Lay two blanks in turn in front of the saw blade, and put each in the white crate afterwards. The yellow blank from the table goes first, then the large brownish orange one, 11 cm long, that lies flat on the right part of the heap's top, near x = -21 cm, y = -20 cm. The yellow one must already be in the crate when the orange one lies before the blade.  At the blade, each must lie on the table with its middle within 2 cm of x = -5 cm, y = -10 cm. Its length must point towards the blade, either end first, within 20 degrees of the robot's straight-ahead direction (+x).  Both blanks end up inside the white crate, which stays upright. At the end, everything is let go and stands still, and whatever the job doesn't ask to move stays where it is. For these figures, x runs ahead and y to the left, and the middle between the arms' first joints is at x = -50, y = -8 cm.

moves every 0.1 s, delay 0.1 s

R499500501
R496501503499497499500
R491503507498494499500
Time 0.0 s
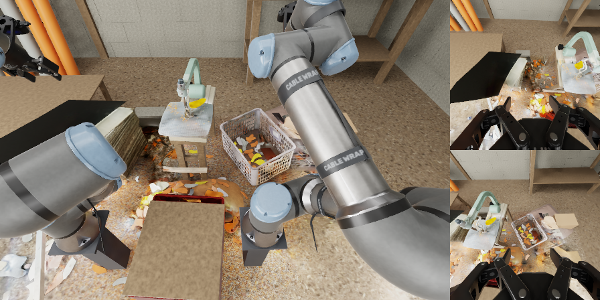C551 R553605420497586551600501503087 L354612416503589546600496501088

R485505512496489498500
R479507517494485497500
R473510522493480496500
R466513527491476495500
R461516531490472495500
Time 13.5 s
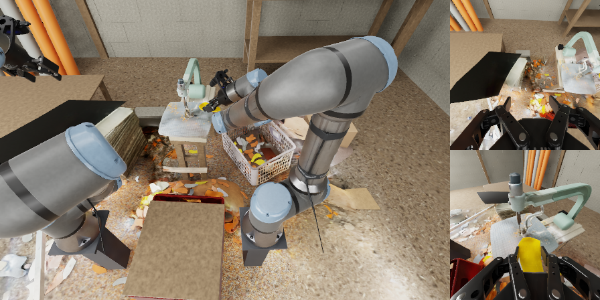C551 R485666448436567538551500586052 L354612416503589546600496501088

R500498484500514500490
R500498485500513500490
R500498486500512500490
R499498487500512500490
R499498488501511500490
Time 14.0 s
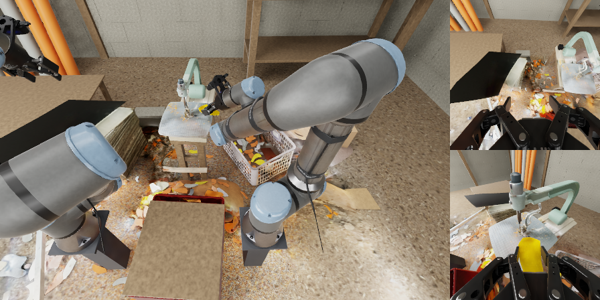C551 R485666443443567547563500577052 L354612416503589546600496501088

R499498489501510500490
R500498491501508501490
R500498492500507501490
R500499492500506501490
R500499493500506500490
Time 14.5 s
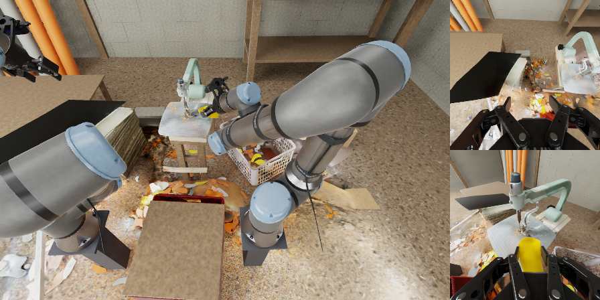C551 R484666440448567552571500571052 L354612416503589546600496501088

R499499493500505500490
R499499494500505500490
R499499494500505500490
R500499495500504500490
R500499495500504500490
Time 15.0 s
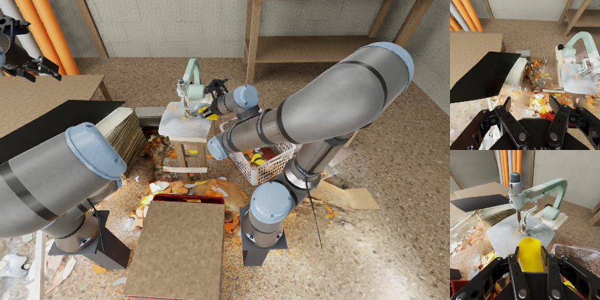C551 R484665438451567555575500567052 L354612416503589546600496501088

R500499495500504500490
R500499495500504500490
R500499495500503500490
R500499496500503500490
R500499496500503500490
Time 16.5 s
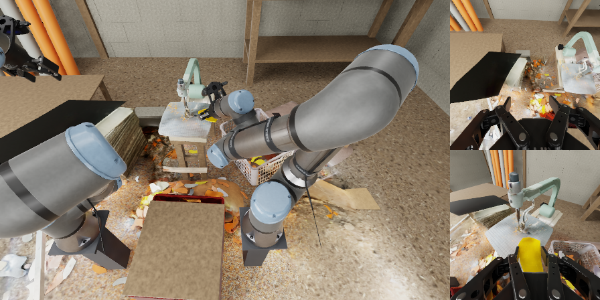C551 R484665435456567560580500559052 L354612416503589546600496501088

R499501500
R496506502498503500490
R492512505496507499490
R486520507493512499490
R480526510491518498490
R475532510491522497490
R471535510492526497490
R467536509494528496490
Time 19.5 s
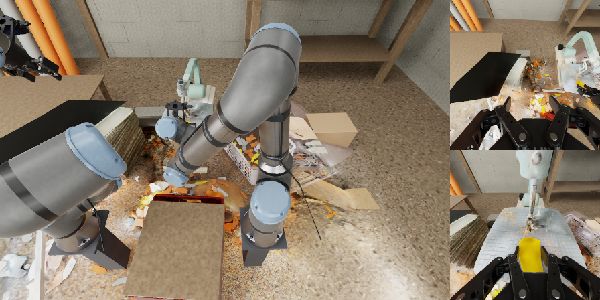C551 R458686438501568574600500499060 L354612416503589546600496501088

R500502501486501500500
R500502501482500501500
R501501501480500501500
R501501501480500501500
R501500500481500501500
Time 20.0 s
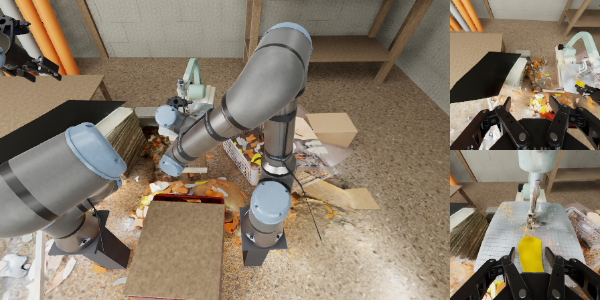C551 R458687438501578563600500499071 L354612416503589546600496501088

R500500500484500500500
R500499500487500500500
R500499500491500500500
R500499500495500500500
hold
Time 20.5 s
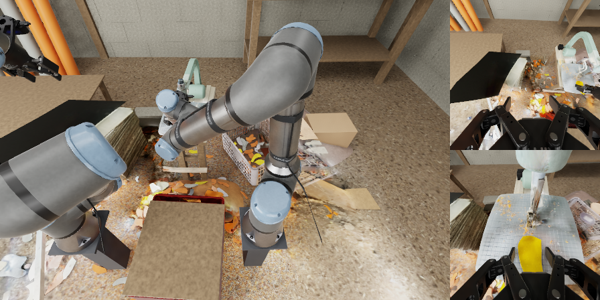C551 R458687439501587550600500499071 L354612416503589546600496501088

hold
hold
hold
hold
hold
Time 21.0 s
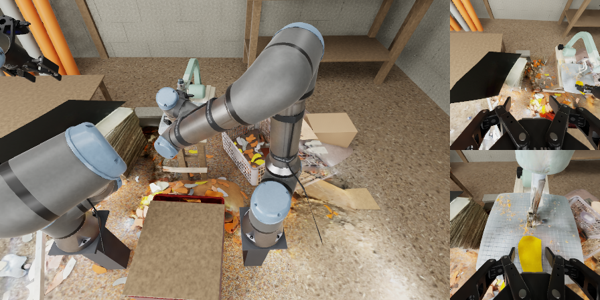C551 R458687438501587548600500499071 L354612416503589546600496501088

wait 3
R501500500500500500460
R501500500500500500460
R501500500500500500460
hold
R500500500500500500460
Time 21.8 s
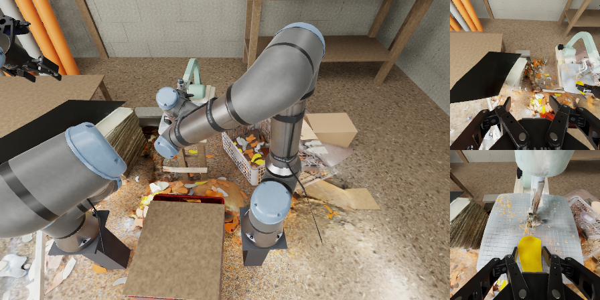C551 R458687439501587549600500499057 L354612416503589546600496501088

R500500500500500500460
R505482495499501500460
R510464491499502500460
R529451488498506500490
R545442486498510501490
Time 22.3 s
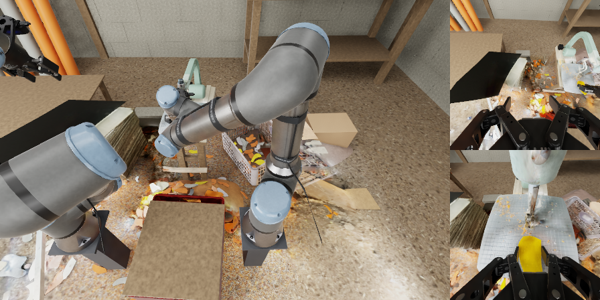C551 R459684438501588548600500498053 L354612416503589546600496501088

R560440486497513501490
R571440486496516501490
R557455489497513501490
R559454489497513501490
R561453489497514501490
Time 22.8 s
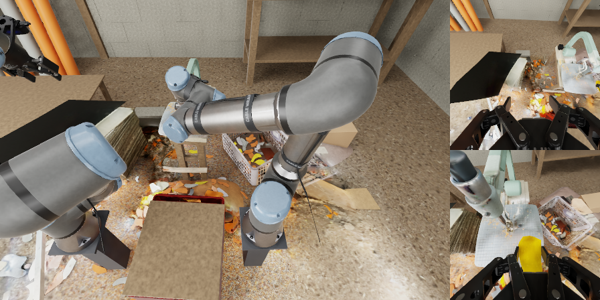C551 R476667434507589545599500485053 L354612416503589546600496501088

R548463491497511501490
R535473493498508500490
R520484496499505500490
R510491498
R504495499
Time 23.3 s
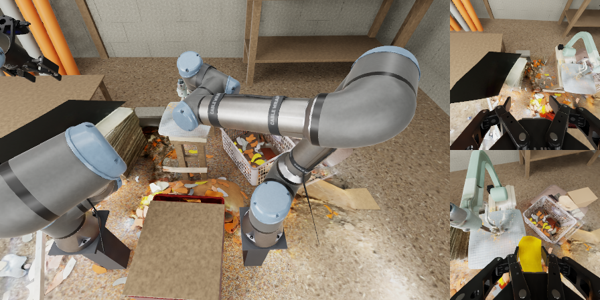C551 R489657431511590542597500475053 L354612416503589546600496501088

R502497500
hold
hold
hold
hold
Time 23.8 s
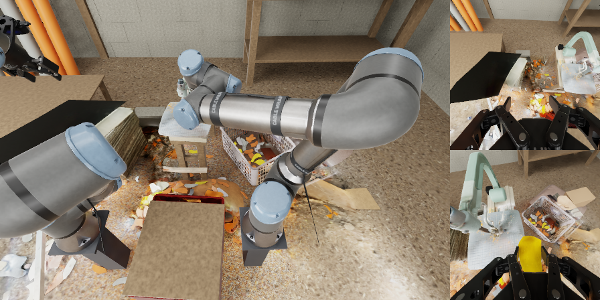C551 R490656431511590542597500474053 L354612416503589546600496501088

hold
R500504504
R504513517499503500490
R511527536497507500490
R523545558496513501490
R539564579495518501490
R560585595494522502490
R553572577495518502490
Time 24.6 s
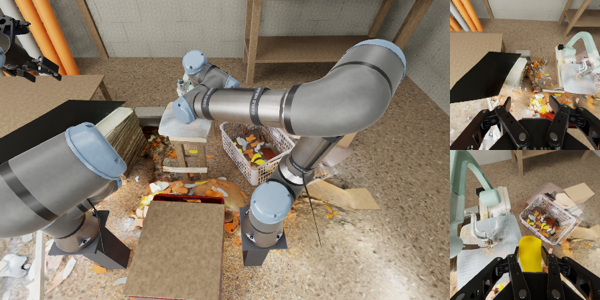C551 R494666444514591539594500465053 L354612416503589546600496501088

R572586581495519502490
R557565557496514502490
R576581561496516502490
R595595561496518503490
R581580548497515502490
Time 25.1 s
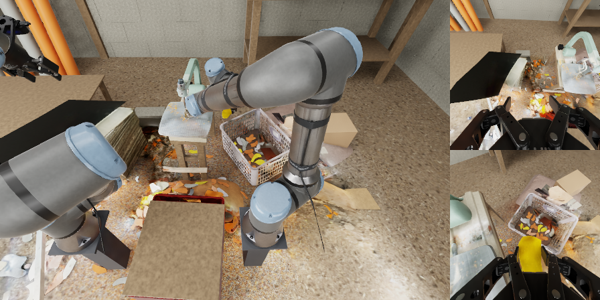C551 R513688466519593531586499449053 L354612416503589546600496501088

R595590544497516503490
R571566528498512502490
R578571524498512502490
R576569517498512502490
R566560513498510502490
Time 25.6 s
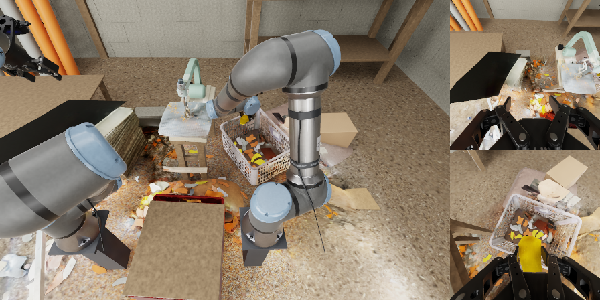C551 R538712478521594525577500436053 L354612416503589546600496501088

R548544508498507502490
R530528504499504501490
R516515501
R508508500
R503504500
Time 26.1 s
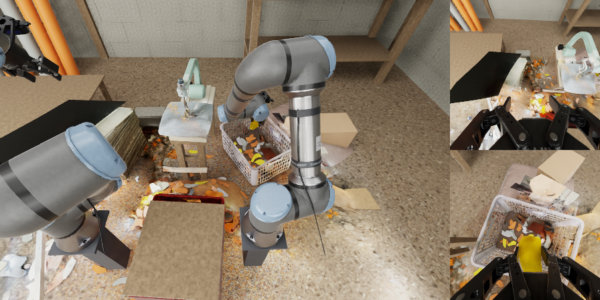C551 R552724481522595523572500431053 L354612416503589546600496501088

R501502499
hold
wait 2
R499505502
R498519509
R496540519
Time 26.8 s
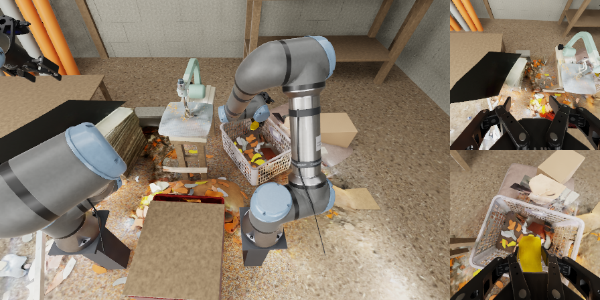C551 R553725481522595522572500431053 L354612416503589546600496501088

R494565531
R493592537
R493616538
R495596529
R497608524
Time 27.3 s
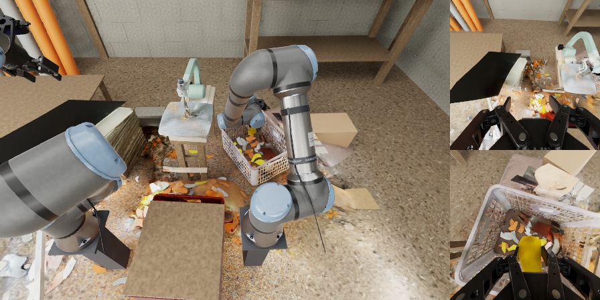C551 R551746489522595522572500431053 L354612416503589546600496501088

R499617517
R501627511
R502602506
R503599500
R504586496
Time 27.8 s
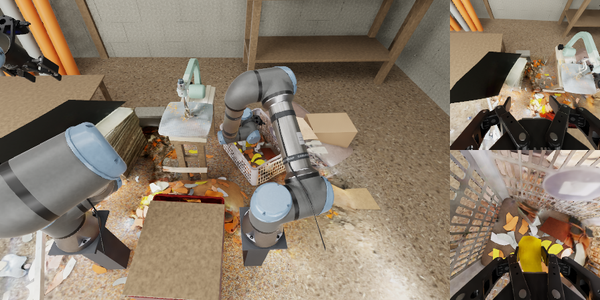C551 R551780494522595522572500431053 L354612416503589546600496501088

R503570495
R502549496
R501530497
R501516499
R501507500
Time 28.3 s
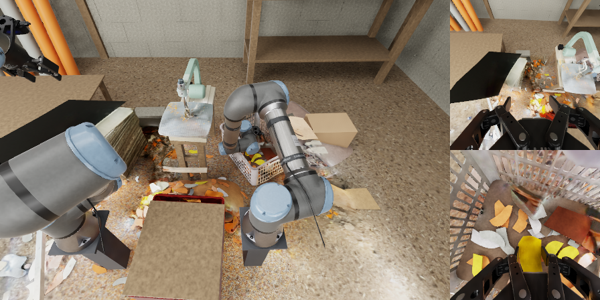C551 R552799493521595522572500431053 L354612416503589546600496501088

R500503500
R500502499
R500502499
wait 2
R500501499499500500519
R500501499499500500519
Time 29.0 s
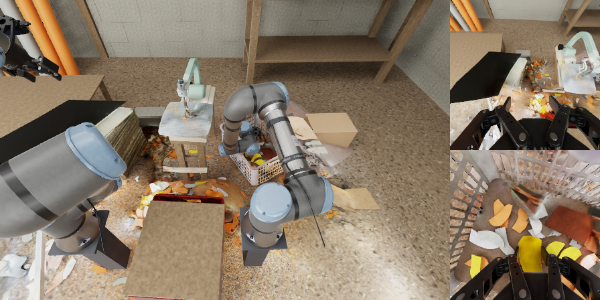C551 R552800493521595523572500431053 L354612416503589546600496501088

R500500499499500500519
R500499499500500500519
R500485500500500500518
R500471500
R499450500
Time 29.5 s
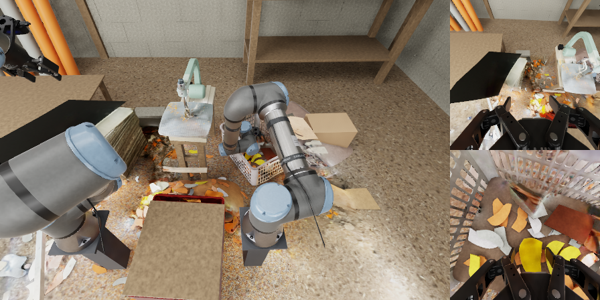C551 R552800493521595522572500431072 L354612416503589546600496501088

R498434499
R497423497
R496416495
R496413495
R496411494
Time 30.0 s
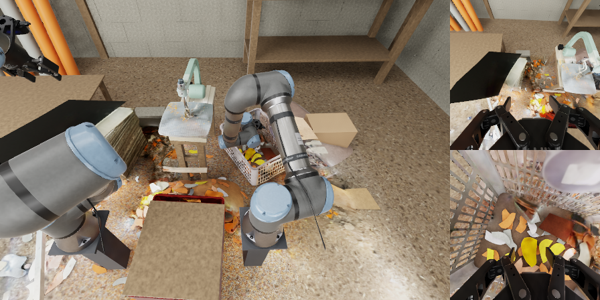C551 R551781492521595522572500431072 L354612416503589546600496501088

R496410494
R496410494
R496410493
R496410493
R497431495
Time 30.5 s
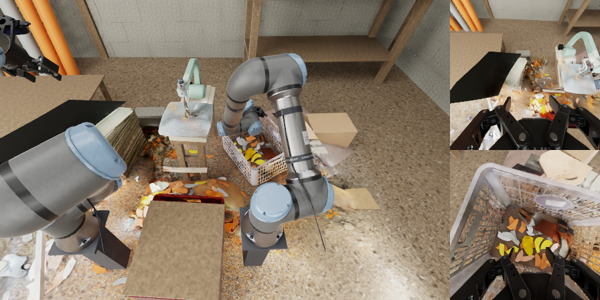C551 R550755491521595522572500431072 L354612416503589546600496501088

R498452496
R499472498
R499485499
R499492500
R500495500
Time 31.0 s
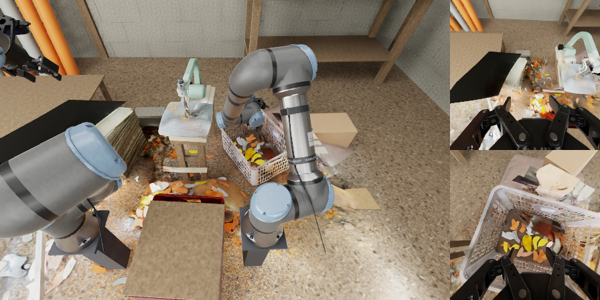C551 R549741489521595522572500431072 L354612416503589546600496501088

R500497500
hold
hold
hold
hold
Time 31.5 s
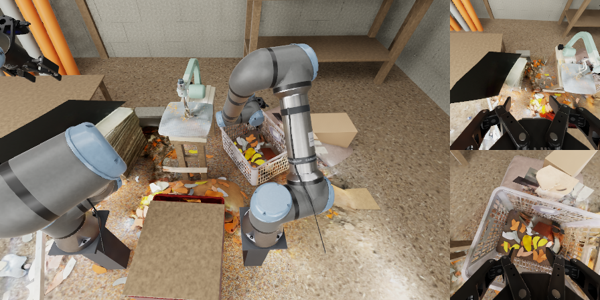C551 R549740489521595522572500431072 L354612416503589546600496501088

hold
L501501501
L506504505499502500500
L513508511498504499500
L523515518497508499500
L535522525496511499500
L548529532495514499500
L562535536494517499500
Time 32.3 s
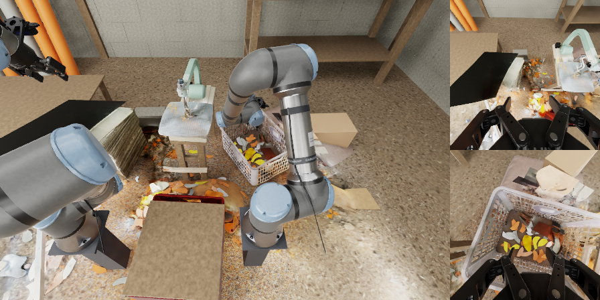C551 R549740489521595522572500431072 L359615420506590544600495496088

L577542539494519499500
L592549538493521500500
L608556534492523500500
L588545524494518501500
L599549518494519501500
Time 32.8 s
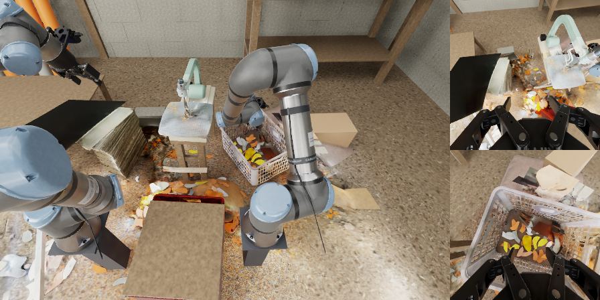C551 R549740489521595522572500431072 L382628431515592536597493477088

L611554509494520502500
L591544505495516502500
L606551496495519503500
L619557485495520504500
L597547485496517503500
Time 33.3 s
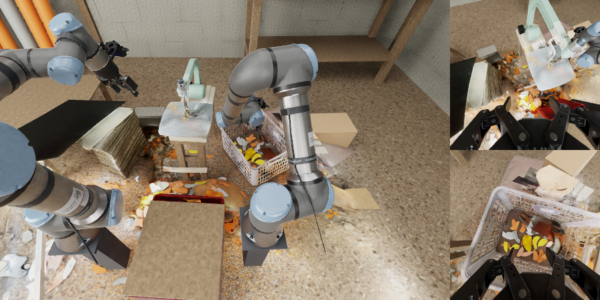C551 R549740489521595522572500431072 L412642434519594527591493459088

L610554473496518504500
L617559459497520504500
L594547464498516504500
L602553451498517504500
L604556439498518505500
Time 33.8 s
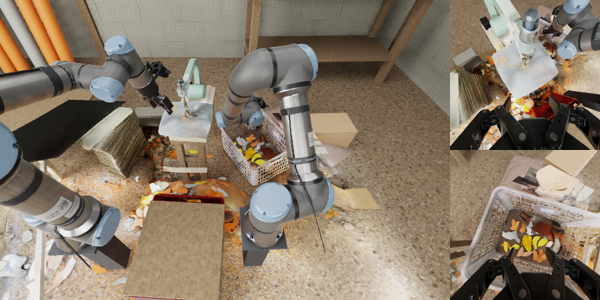C551 R549740489521595522572500431072 L444658426520596519582495442088

L582545448498514504500
L585549437499516504500
L582550430499516504500
L582552422500516504500
L576551419500516504500
